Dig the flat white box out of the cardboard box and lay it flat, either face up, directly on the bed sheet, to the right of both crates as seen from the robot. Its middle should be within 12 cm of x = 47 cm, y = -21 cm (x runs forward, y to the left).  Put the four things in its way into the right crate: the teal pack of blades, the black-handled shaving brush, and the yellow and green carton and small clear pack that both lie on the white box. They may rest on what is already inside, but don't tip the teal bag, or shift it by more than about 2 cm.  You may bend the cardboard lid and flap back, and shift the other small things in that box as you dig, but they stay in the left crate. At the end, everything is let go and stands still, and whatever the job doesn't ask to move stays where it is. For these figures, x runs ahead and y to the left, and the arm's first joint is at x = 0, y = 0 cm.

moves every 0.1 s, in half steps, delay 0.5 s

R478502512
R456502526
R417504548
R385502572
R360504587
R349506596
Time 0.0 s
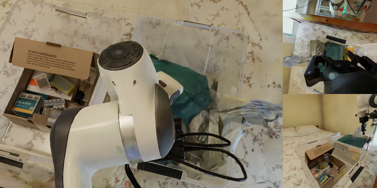C570 R513675277520595477402520497088e511587177

R348508601
R350508602496504502500
R355508602497506501500
R355510602499510502500
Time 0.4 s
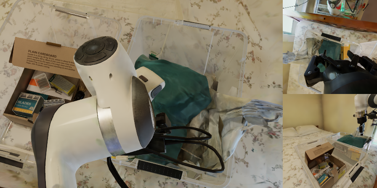C570 R499676283522595479402521496088e511587184

R353514604506516506500
R352516603511522512500
R353518601517524514500
R353520604521526516500
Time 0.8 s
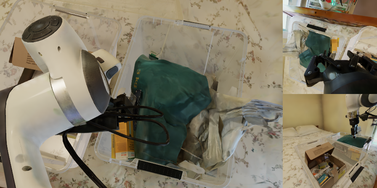C570 R476678296520596480402520496088e509591201

R356522601521526516500
R361522597521526516500
R376520588518522512500
R392518579517520511500
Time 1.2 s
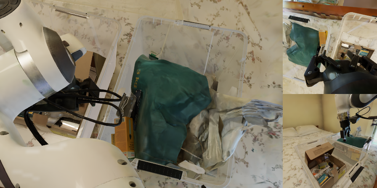C570 R454681308514598484401515505088e506597217

R417512567513516509500
R435508558510514507500
R461500544507510504500
R479496532505506503500
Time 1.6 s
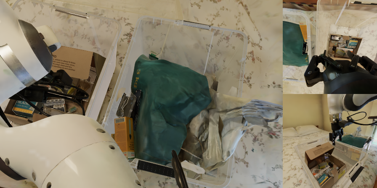C570 R434685320505600493402506517088e501605227

R491494525504504501500
R497492519
R498492518
R497494515
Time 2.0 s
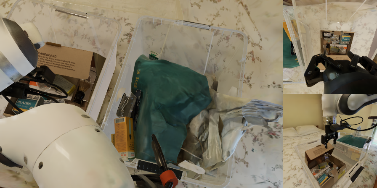C570 R423688326500600498403501523088e497610232

R498496511
R498500506
hold
hold
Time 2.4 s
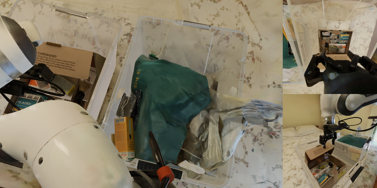C570 R422688328500600499403500524088e496612234

hold
R504498498
R502498497
R502498497
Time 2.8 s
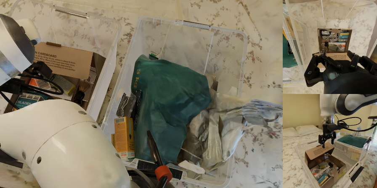C570 R421687329500600500403500525088e495612234

R502498497
hold
hold
hold
R501524503509500497500
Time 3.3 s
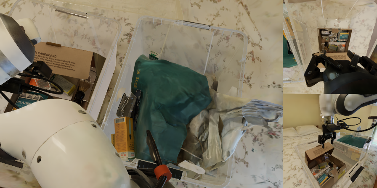C570 R422687330500600500403500525088e495613234

R501550510521502494500
R501594517537502491500
R505630518551502488500
R511638512555502486500
R518630502553500485500
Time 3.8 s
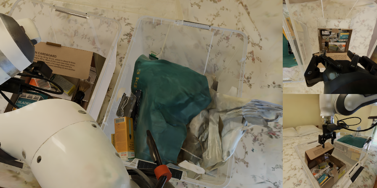C570 R422687330501600500403501525088e494613234

R523596508540500491500
R525566519527498496500
R528526541514498500500
R529500558508498503500
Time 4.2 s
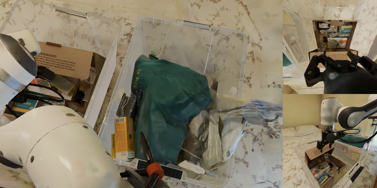C570 R420704336507597522404501527088e493613233

R524470572504498505500
R518448582502496504500
R518440592
R519440597
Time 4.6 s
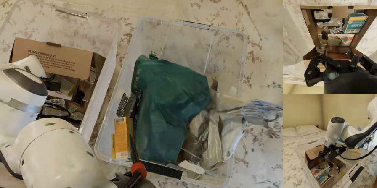C570 R423717340513591539404502527088e490614233

R519450597495496504500
R517462598494496506500
R510478582496496507500
R505490568496496507500
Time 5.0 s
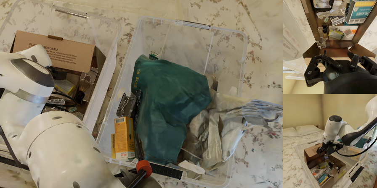C570 R428710351513590542404501528088e490616235

R497500544497496505500
R493506524495496504500
R491508513495496504500
R489506505494496506500
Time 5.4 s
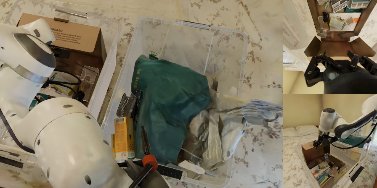C570 R432701364514590542404502528088e491620239

R489504502496496507500
R490504501497496505500
R493504500497496505500
R497504501
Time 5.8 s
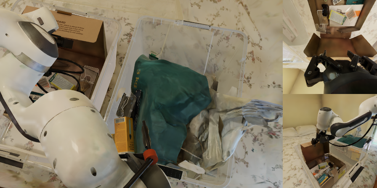C570 R433700369514590542404502528088e490625243

R500504500
hold
hold
hold
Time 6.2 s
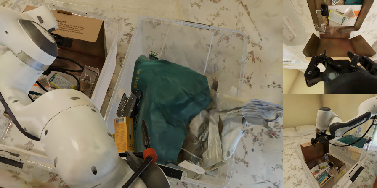C570 R432701369512590541404501527088e490626243

hold
hold
hold
hold
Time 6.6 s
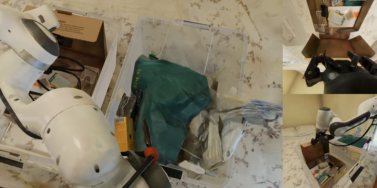C570 R432701369511591540404500527088e490626244

R495504475498488496500
R490506450496474495500
R481512406491454492500
R482510368488438489500
R489524358484424487500
R500540360484418484500
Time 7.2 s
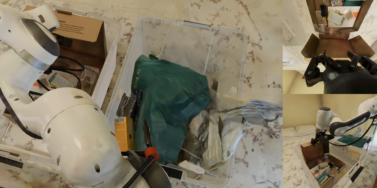C570 R431701369510591540403500525088e491625243

R515564392482414483488
R521584422482412483488
R522600457484414484483
R518608481484416487492
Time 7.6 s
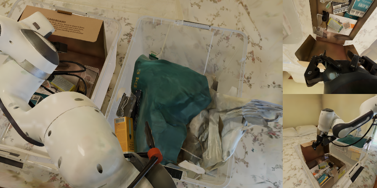C570 R424705358501593537400502497088e494621241

R509602494487426491488
R502594501487436494495
R496570507491450496494
R492552512492460497500
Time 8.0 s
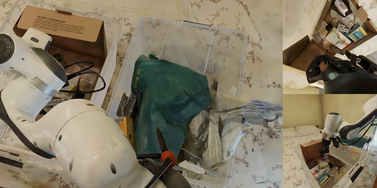C570 R424715346494596527412508453075e500618240

R493528510495476497500
R496512507498488496500
R499502502498494496500
hold
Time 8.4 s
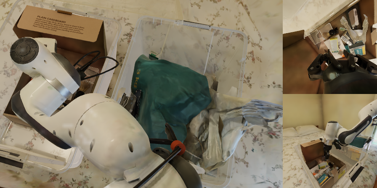C570 R427730344490598518434507425062e503624246

hold
R504500498
hold
hold
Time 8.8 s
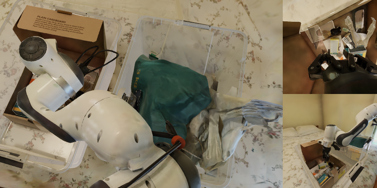C570 R425734346488598516441506419060e503628249

hold
hold
hold
hold
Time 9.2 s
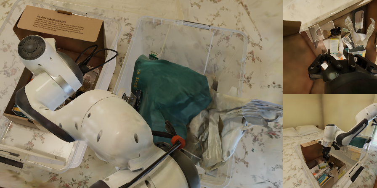C570 R426733345489598515442506419060e503628249

hold
hold
hold
hold
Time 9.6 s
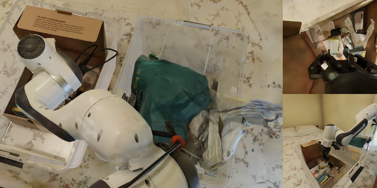C570 R426734345490598515442506418060e503628249

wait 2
R498530506
R495554511
R492570516
R491558518
R488550521
R488540521505504503500
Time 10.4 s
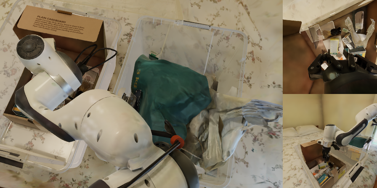C570 R425734345490598515443506418060e503630249

R490534522506504502500
R491530521506504502500
R491526518505504503500
R492524516505504503500
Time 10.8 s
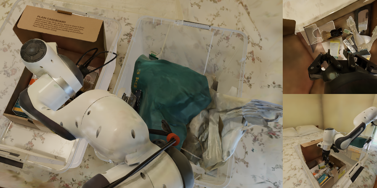C570 R425743346491599513443505418060e501634251

R492522516505504503500
R493520517
R493520517
R493514514
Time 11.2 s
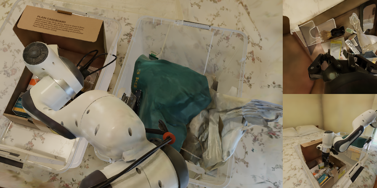C570 R424748347491599513443506418060e500638253

R494510513
R495504511
R497502512
R498500511
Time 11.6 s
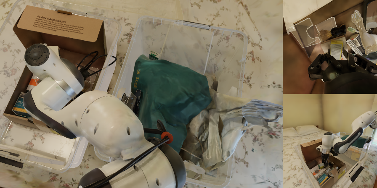C570 R424751348491599513442506419060e499640254

R497502508
R498502503
hold
hold
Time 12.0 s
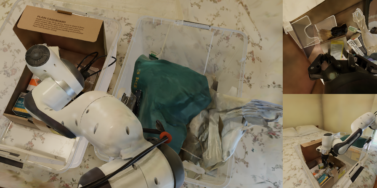C570 R423752348491599514442506419060e498642254

hold
R503500499498500499460
R503500499498500499460
R501500498498500499460
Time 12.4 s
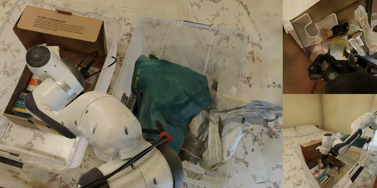C570 R423752349490598516441507419060e498642254

R501500498498500499460
R501500498498500499460
R501500498498500499460
R501500498498500499460
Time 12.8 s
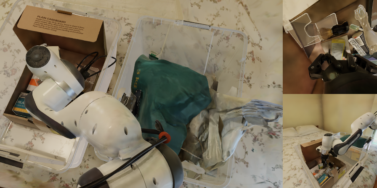C570 R423752349490598516441507419046e498642254

hold
hold
hold
hold
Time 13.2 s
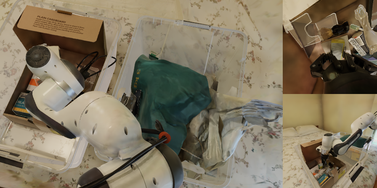C570 R423752350490598516441507420042e498642254

hold
hold
hold
hold
